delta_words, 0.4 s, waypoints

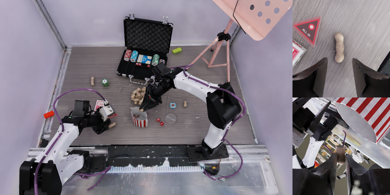R -19 792 371, -70 65 -29, 71 64 -29, 16. L -213 891 324, 57 75 33, 51 -1 -86, 44. Camera 955, 0 88 47, 100 0 0

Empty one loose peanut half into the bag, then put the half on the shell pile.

R right 6 down 12 near 4 tipaway 39 ccw 37 tipleft 14 close 3 L right 0 open 1
